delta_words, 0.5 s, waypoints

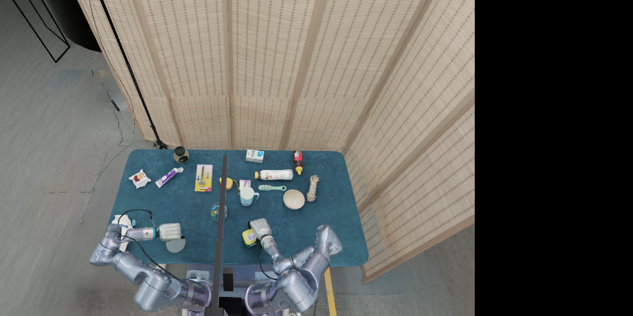R 79 1268 386, -47 87 -18, -36 -1 93, 65, tips -30 87 120, -44 142 130, -41 81 83, -52 85 62, -65 76 51. L -317 1331 387, 3 100 -2, 97 -2 24, 0, tips -16 100 98, -3 110 139, 11 77 95, 23 85 78, 40 86 69. Camera 1365, 0 83 56, 100 0 0

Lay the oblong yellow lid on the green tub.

R right 1 down 3 near 1 tipright 1 close 20t500500500i500500500 L left 4 down 3 tipaway 2 cw 1 tipleft 2t500500500i500500500
